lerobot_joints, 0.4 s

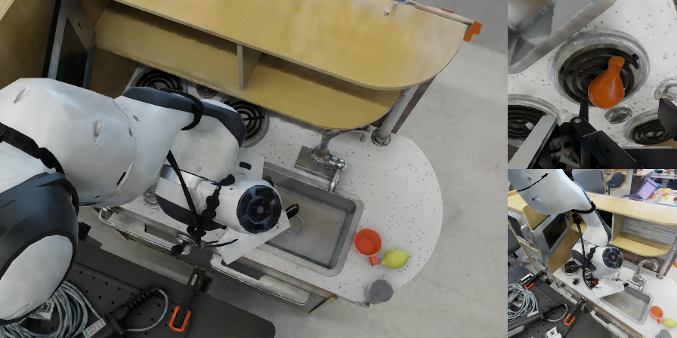R joints 5 45 -15 -119 83 145 -137, 534 -51 84, 19 39 -90, -83 55 6, 69. Camera 286 -261 1081, 31 14 -94, 42 -91 0
{"j1.pos": 4.6, "j2.pos": 44.7, "j3.pos": -14.7, "j4.pos": -119.0, "j5.pos": 82.6, "j6.pos": 144.5, "j7.pos": -137.2, "grip.pos": 78}

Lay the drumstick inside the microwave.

{"j1.pos": 3.5, "j2.pos": 45.5, "j3.pos": -13.8, "j4.pos": -117.7, "j5.pos": 84.2, "j6.pos": 144.2, "j7.pos": -138.3, "grip.pos": 78}
